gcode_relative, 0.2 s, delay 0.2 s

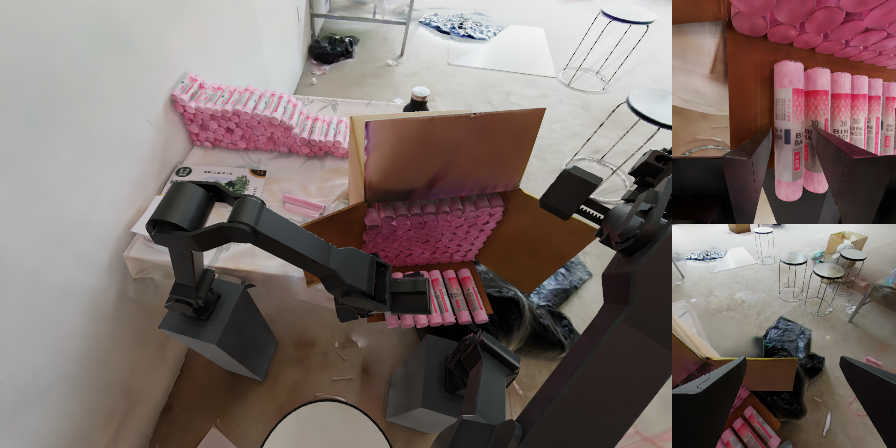R 181 -381 331, 72 -39 -57, -48 -88 0, 86. L 112 -117 30, 40 -26 -88, 31 -86 40, 37. Camera -155 -71 653, 56 15 -81, 26 -97 0

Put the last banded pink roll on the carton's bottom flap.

T2 G91 G1 X-10.7 Y9.9 Z43.1 A0.6 B0.0 C-1.7 S33.0
